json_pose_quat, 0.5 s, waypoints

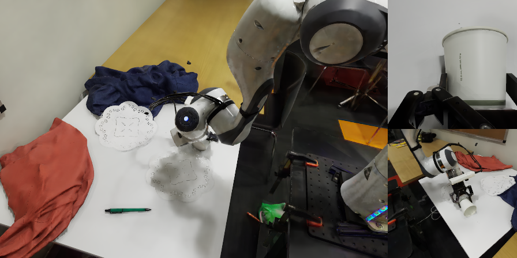R 519 -198 45, -5 -65 -76, -99 11 -2, 74. Camera 409 514 747, 16 -71 -68, -95 -29 9
{"arm": {"position": [0.519, -0.198, 0.045], "rotation": [0.251, 0.623, -0.701, 0.240], "gripper": 0.074}}

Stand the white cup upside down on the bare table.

{"arm": {"position": [0.509, -0.179, 0.062], "rotation": [0.236, 0.643, -0.696, 0.215], "gripper": 0.073}}
